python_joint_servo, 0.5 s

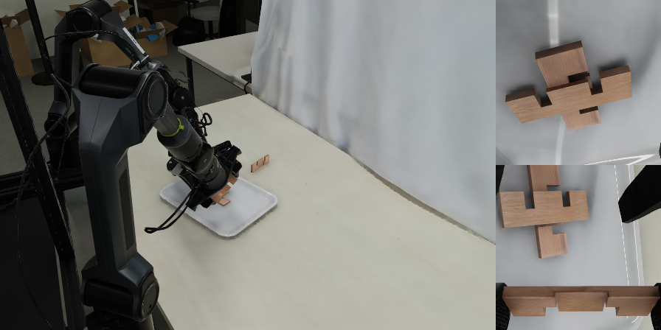R joints 45 100 -43 21 -2 -84, 283 -25 88, 45 43 -78, 80 18 57, 74. L joints -31 108 -50 -53 19 -82, 289 49 51, 19 -44 -88, 98 11 16, 88. Camera -21 -738 656, 39 74 -55, 89 -46 0
right.servo_j([0.790, 1.741, -0.748, 0.360, -0.027, -1.474])
right.gripper.move(0.074)
left.servo_j([-0.532, 1.881, -0.871, -0.917, 0.333, -1.428])
left.gripper.move(0.088)

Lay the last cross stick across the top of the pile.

right.gripper.move(0.033)
left.servo_j([-0.598, 1.822, -0.836, -0.569, 0.155, -1.389])
left.gripper.move(0.089)
